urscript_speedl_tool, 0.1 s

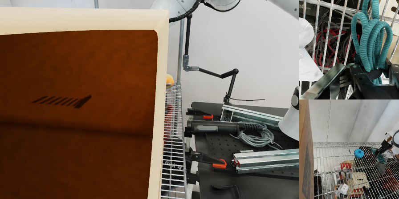R -184 454 743, 0 100 -1, 11 -1 -99, 39. Camera 482, 0 45 89, 100 0 0

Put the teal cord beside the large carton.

speedl(in_tool([-0.002, 0.004, 0.006, 0.00, 0.00, 0.00]), a=5)
rq_move(254)
